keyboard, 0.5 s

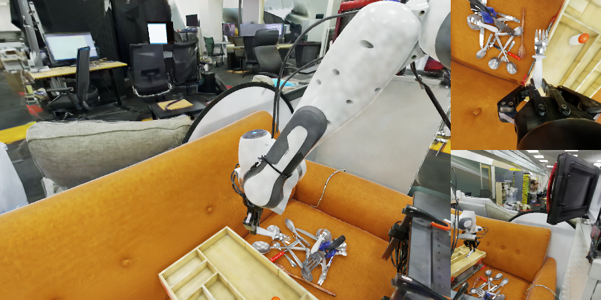R 77 596 521, 3 100 -2, -45 0 -89, 24. Camera 848, -2 49 87, 100 3 0

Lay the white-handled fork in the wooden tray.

> a31 f38 s27 e3 l1 x24
